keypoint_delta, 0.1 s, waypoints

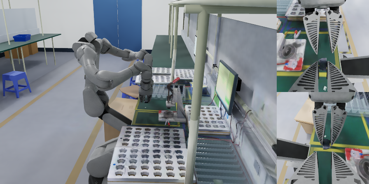R 52 704 1730, -1 85 53, 100 2 -1, 43. L 63 710 1784, -6 85 -53, -100 -1 10, 26. Camera 818, 0 34 94, 100 0 0

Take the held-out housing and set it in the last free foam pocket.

R505496501499502500508499499 L500502497506500499497499500
